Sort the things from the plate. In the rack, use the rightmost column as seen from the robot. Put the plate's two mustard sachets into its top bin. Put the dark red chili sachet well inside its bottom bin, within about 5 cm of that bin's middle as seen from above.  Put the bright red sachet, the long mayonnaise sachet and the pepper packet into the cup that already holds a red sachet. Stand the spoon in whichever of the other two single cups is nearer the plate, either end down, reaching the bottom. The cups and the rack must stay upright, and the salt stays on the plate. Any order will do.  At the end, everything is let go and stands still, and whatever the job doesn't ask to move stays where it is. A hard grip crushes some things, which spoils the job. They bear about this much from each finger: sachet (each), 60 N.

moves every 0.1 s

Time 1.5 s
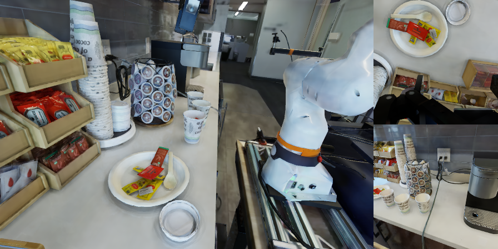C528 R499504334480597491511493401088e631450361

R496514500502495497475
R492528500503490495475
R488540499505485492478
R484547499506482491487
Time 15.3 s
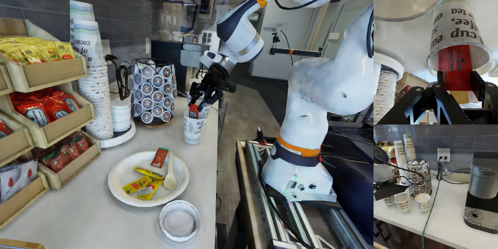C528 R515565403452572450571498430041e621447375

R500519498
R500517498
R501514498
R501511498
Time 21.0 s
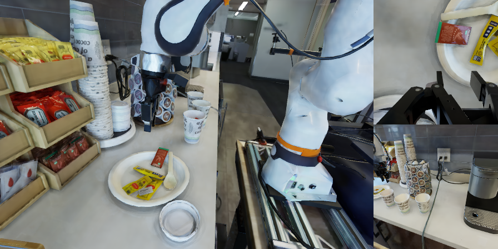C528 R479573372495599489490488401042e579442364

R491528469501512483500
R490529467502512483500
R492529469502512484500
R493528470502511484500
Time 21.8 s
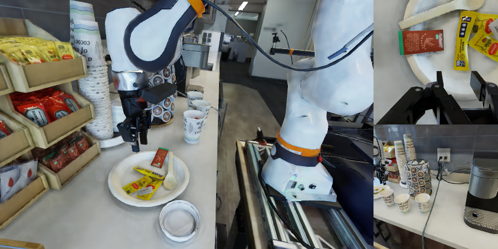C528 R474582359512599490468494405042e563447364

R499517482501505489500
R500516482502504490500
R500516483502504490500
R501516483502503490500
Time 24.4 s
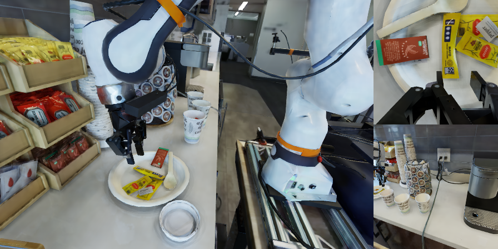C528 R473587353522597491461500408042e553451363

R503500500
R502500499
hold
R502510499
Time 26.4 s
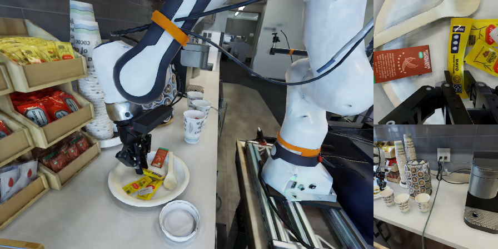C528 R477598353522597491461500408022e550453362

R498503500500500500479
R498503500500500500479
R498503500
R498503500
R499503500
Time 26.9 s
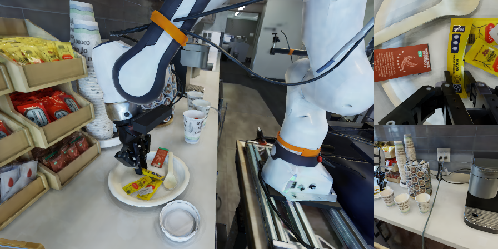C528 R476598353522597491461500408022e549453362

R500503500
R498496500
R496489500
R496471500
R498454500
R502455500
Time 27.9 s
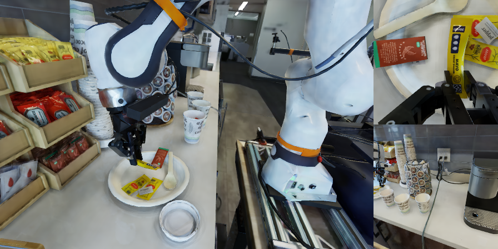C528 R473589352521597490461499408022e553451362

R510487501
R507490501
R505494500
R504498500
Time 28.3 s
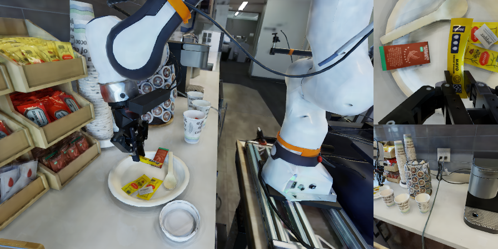C528 R475586353522597490462500408022e556450362

R502501500
hold
R499502500
R497501500
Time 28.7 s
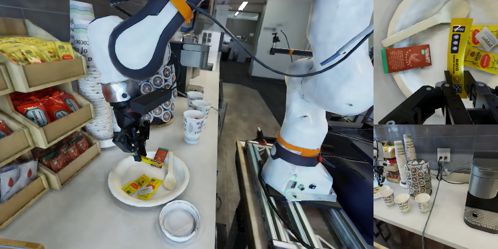C528 R476586353523597490461500408022e556449362

R497501500
R497501500
R497501500
R497501500
R497501500
R497501500
R495493508504504502490
R493484517508508504490
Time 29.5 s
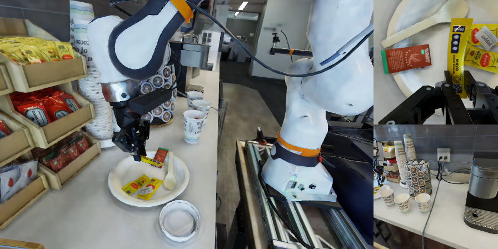C528 R476585353522597491459501409022e557449362

R491473527513512506490
R491464535516515508490
R493459537518517509490
R496458538518518509490
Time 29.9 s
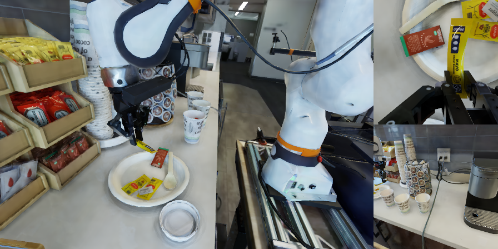C528 R471576363514599503444510418022e562447362

R503461538518518509490
R508463538518518508490
R515466538519518507490
R519468537519518507490
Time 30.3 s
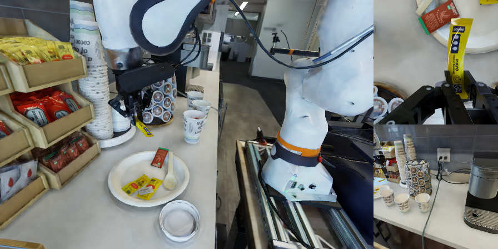C528 R470566374507598518428518433022e570444363

R525471536519518507490
R529473536518518507490
R535475536518518507490
R539477537519519508490
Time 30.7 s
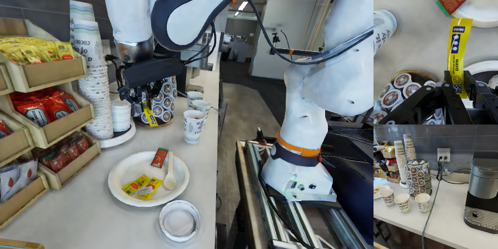C528 R475558383505594535415522452022e579442363

R543479536519518508490
R547481536519518508490
R537486526514513505490
R538487525514512505490
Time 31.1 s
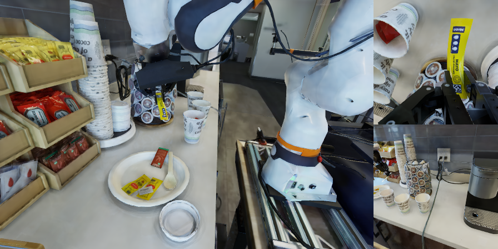C528 R485554392506588548407522471022e588441363

R540486527515513506490
R533489523513510504490
R536488525514512505490
R539486528515513506490
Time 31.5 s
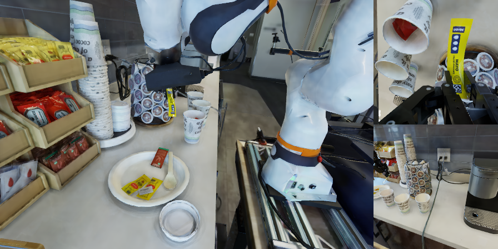C528 R494552397508582557403519487022e594441362

R532488524513510504490
R535487525514511505490
R538485527516513505490
R532487523514510504490
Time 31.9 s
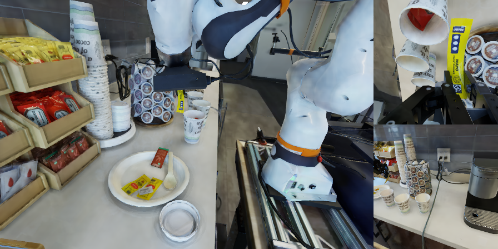C528 R503549404512575565401514502022e599441361

R535486525514511505490
R538485528516513506490
R532487524513510504490
R535489525514511505490
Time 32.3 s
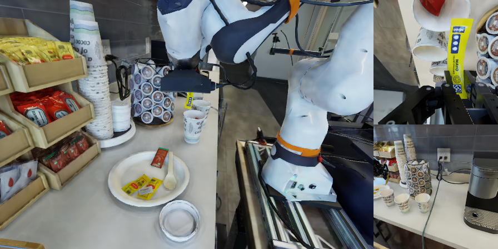C528 R511547410517568572402508516022e603442360

R537490526516513505490
R530506517514511504490
R520522507511507502490
R511523501508503501490
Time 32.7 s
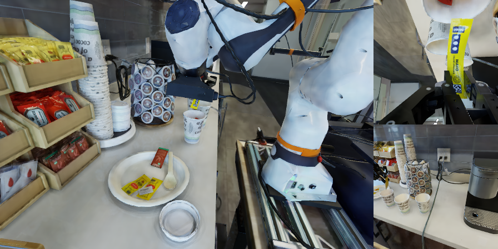C528 R519549413522561576404500528022e604442358

R503529497505501499490
R497530496503500498490
R493531495
R493525497
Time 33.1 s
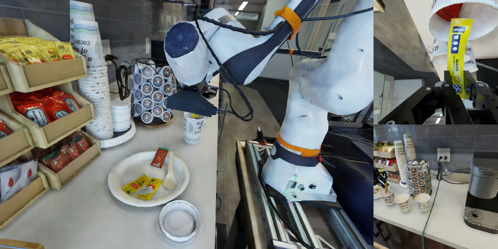C528 R520557410524558578405499530022e597441358

R492523497
R491519498
R490517498
R490515498
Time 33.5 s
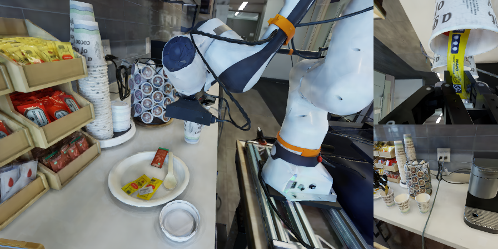C528 R520562409524558578405499530022e591441359

R490514499
R491513499
R491513499
R491513499
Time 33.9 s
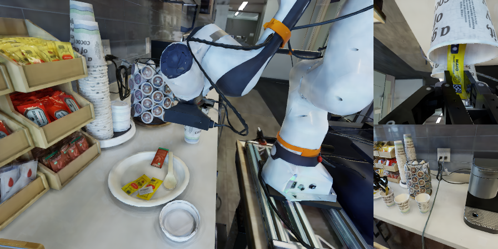C528 R519565408524558578405499530022e588441359

R492511499
R492508500
R493505501
R493504501
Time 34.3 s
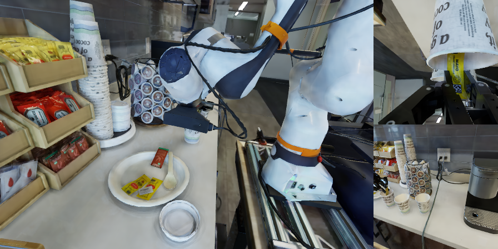C528 R519567408524558578405500530022e585441360

R493503502
R493503502
R495503502
R497503502
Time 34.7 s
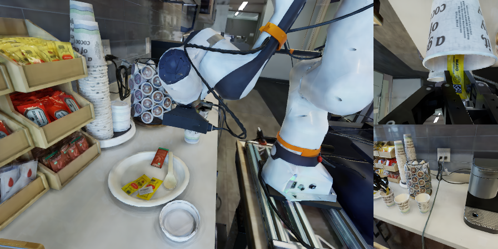C528 R518567408523558578404500529022e584441360

R498502502
hold
hold
hold
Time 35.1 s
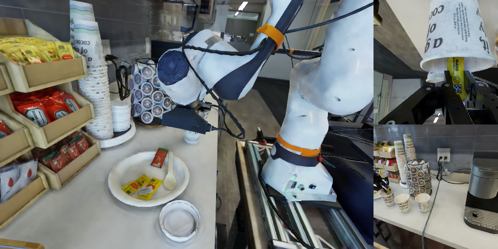C528 R517568408523558578404500529022e583441360

hold
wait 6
R501499500500500500514
R501499500500500500513
R501499500500500500513
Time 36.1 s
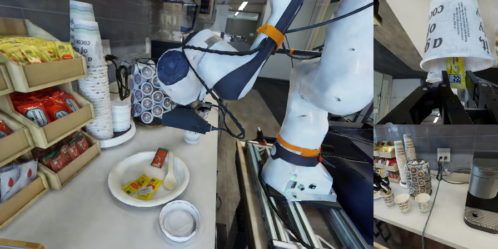C528 R517568408523558578404500528032e583441360

R501499500500500500506
hold
hold
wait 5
R499485492
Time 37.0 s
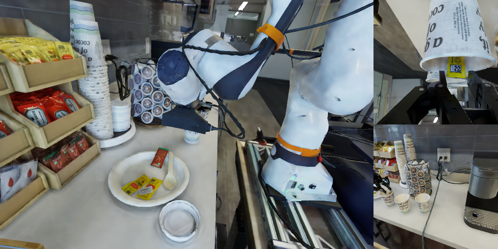C528 R517567408523558578404500528035e584441360

R497470485
R490469472497495499510
R484471462494490499510
R487481467494491498507
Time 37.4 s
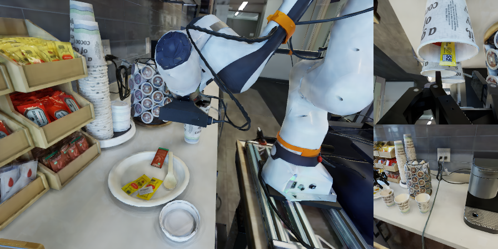C528 R513561401518561577402501522045e590441358

R486493466492488498500
R483504464490486497500
R486509470491488497500
R484512467489486497500
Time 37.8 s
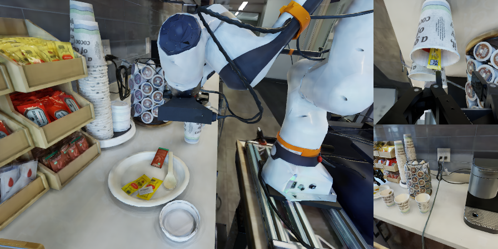C528 R507560393509566574400504508044e594441357

R482515464487484496500
R486512470489488497500
R486512468489487497500
R483514465487484497500
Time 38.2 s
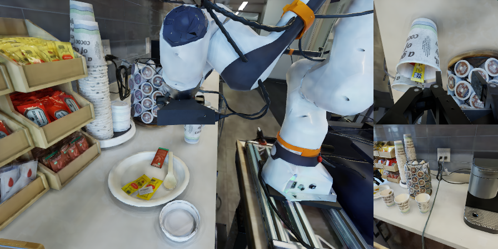C528 R501563384499574568401507492044e595441358

R487512471489488497500
R487513469488486497500
R484515466487485496500
R488513472489488497500
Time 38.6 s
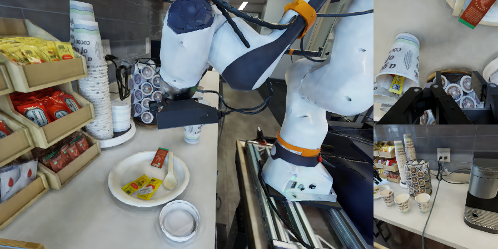C528 R495565376491580559403507475044e595441358

R487514470489487496500
R484517466487485496500
R488516471489488496500
R486518469489487495500
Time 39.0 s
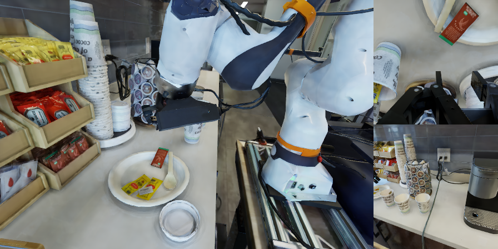C528 R490567368484586548409506460044e594441359

R483520465487485495500
R486519471489488495500
R484520470489487495500
R481520467489484494500
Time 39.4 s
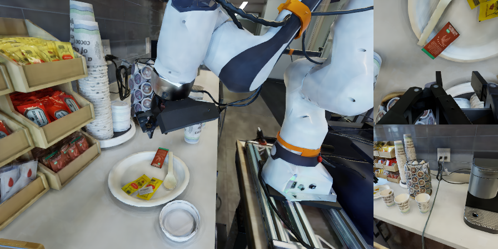C528 R486570360479591536417503445044e591441360

R478521464489480494500
R477522464489478494500
R479523467491477494500
R482523470492476493500
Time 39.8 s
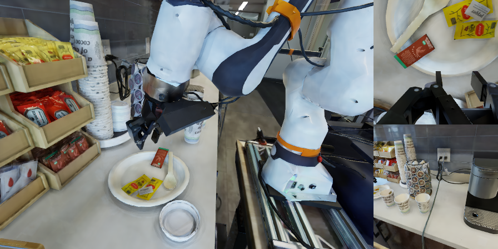C528 R480573350475594522433499426044e586441360

R485522475494476493500
R487521478495475494500
R489520482496475495500
R491519484497475495500
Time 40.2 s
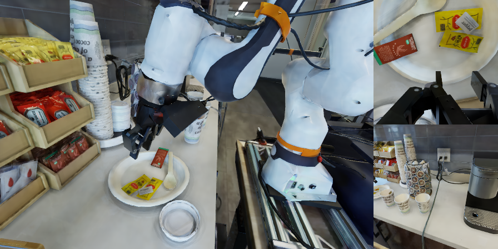C528 R477576345474596511455498411044e581442360

R493518487498475495500
R495518489499474495500
R496517490499474496500
R496517490499474496500
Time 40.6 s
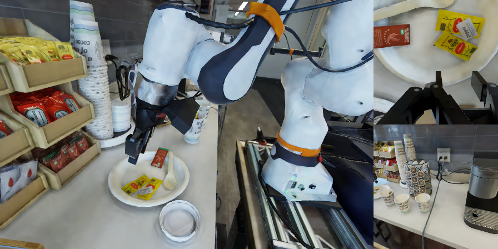C528 R475578342475597503482498402044e578442360

R497518490500474496500
R498518490500474496500
R497518490500474496500
R496518490500475496500
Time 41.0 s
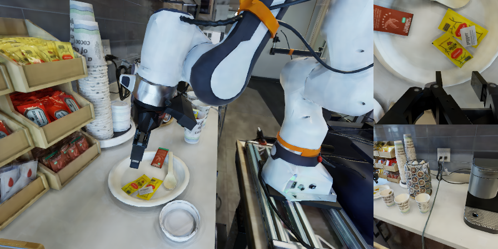C528 R475579341477597496510498401044e576443360

R495517491500475496500
R496518491500474496500
R496518491499474496500
R497518490500474495500
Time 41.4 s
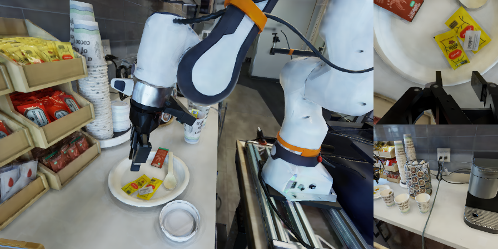C528 R474581340479597490537499407044e573443359

R498518489500474495500
R498518487500474494500
R499518487499475494500
R499517486499477494500
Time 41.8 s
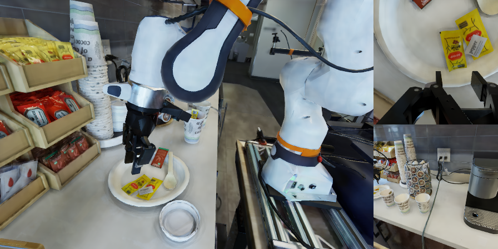C528 R473583338483598486561499421044e570444358

R500515488499485494500
R500514490499492495500
R501512492499497495500
R502511493499500495500
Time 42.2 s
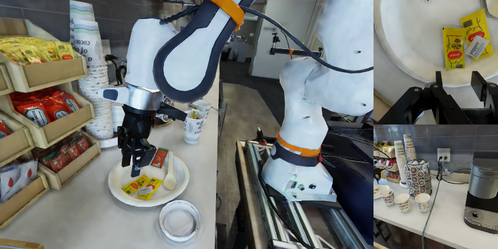C528 R472584337485598485569500428044e568445358

R503510494499501495500
R503510494499501495500
R501509495499501496500
R500507496499501497500
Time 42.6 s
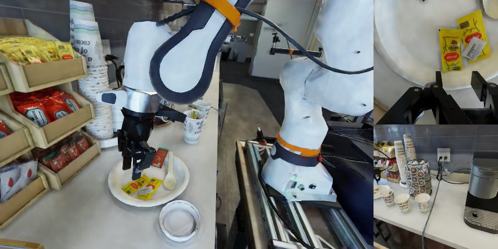C528 R473586336488598484569497428044e566445357

R500504498
hold
hold
R501498500
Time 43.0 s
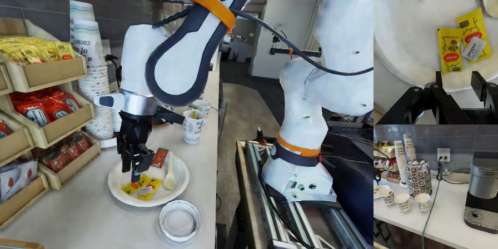C528 R473587336490598484569495427044e564446357

R501498500
R501498500
R501498500
R501498500
R501498500
R501498500
R501498500
R499508498500496500500
R498518496500492500500
R496525495500489500500
R494531495500489500500
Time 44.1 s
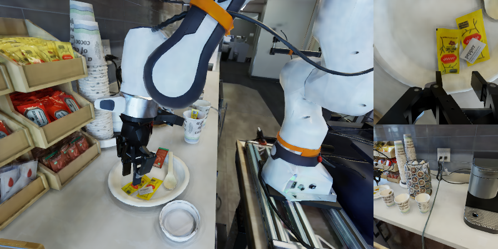C528 R474590334491598483573494432044e563447356

R492530497501492501500
R490527500501495502500
R492522502501498502500
R494517503
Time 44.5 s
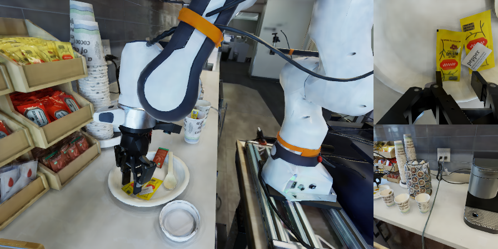C528 R474595333493598482576494436044e558449355

R494512504
R493509504
R493507504
R493507504
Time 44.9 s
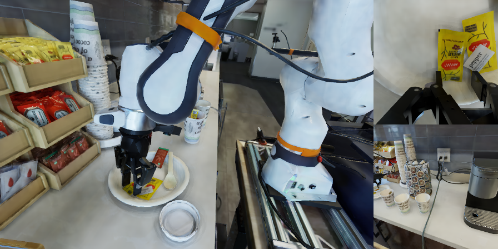C528 R473597333492598482576494436044e557450355

R494507503501499502460
R496506502501499501460
R498503500500499500460
R500502499500500500469
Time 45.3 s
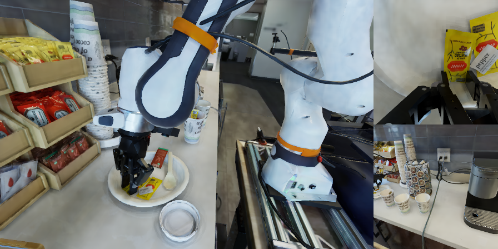C528 R472598334491598483577496436030e555450355

R501502499500500499470
R501502500500500499471
R502502500500500499471
R502502500
R502502500
R502502500
R502502500
R500495499
R499488499
R499470499
R499452499
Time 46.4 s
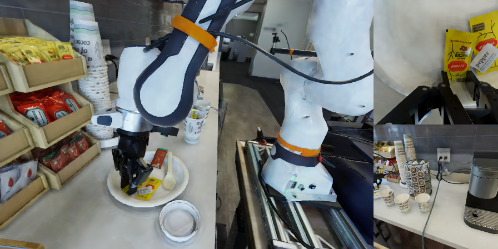C528 R471596333492598482577495437029e556450355

R500453501
R502460501
R506472501
R508482502
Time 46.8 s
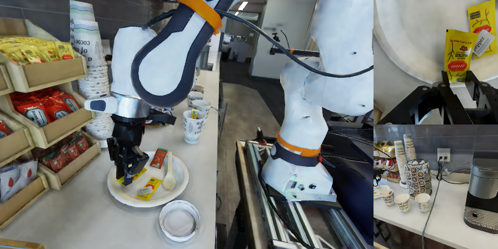C528 R469589333491598482578495437029e560448356

R508487502
R508487502
R508487502
R506489501
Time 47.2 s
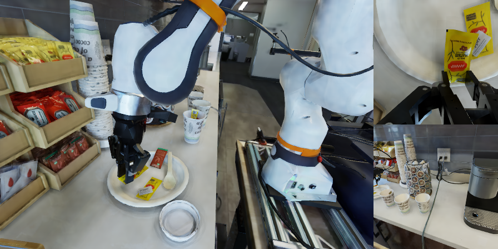C528 R471587333492598483577495436029e562447356

R505492501
R503497501
hold
R499503500
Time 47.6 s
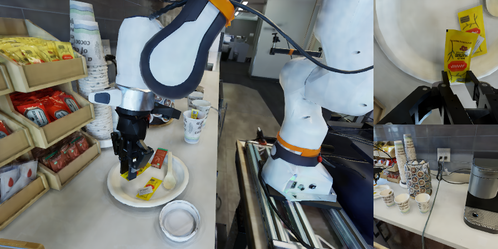C528 R472585334492598483577495436029e565446357

R498503500
R497502500
R497502500
R497502499
R497502500
R497502500
R497502500
R492486505498502503490
R486469510496505506490
R481448517494508509490
